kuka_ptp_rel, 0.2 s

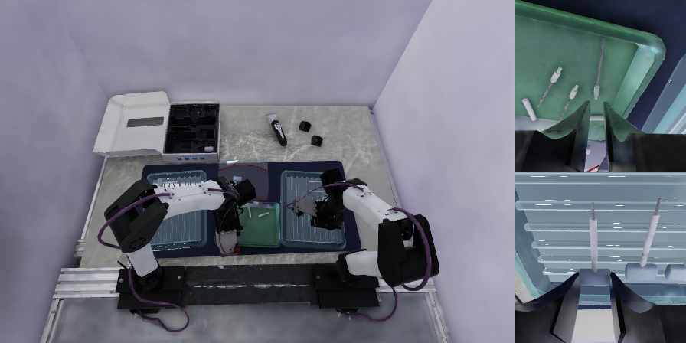R joints 12 75 36 -49 -8 -73, 175 -275 32, 0 15 -99, 100 -8 -1, 31. L joints -56 100 61 -54 7 115, 180 71 35, -13 -3 -99, -18 98 0, 15. Camera -177 2 965, 52 -3 -86, -2 -100 3

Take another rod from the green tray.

R: PTP_REL {A1 0.03, A2 0.37, A3 -0.23, A4 0.59, A5 0.00, A6 0.03}
R: GRIP(0.0)
L: PTP_REL {A1 0.05, A2 0.51, A3 -0.51, A4 0.88, A5 -0.01, A6 0.06}
L: GRIP(14.4)
